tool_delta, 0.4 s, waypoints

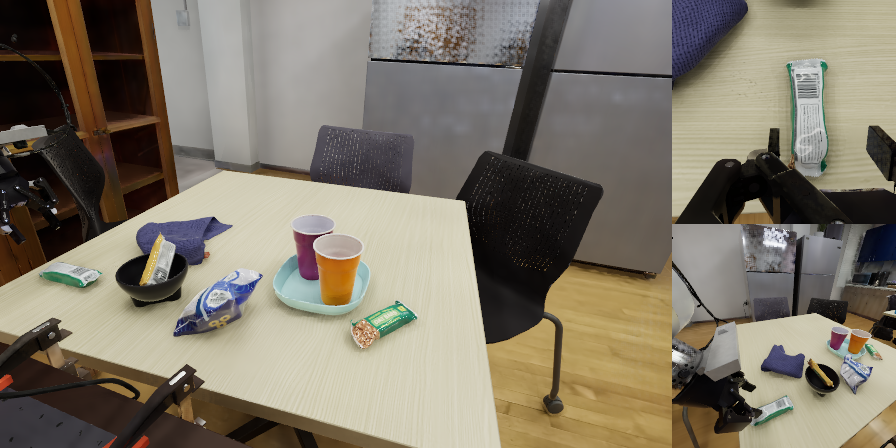R -563 337 622, 55 82 -17, -27 -2 -96, 67. Camera 436, 2 43 90, 100 -4 0

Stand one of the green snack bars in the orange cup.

R485499502501500504501
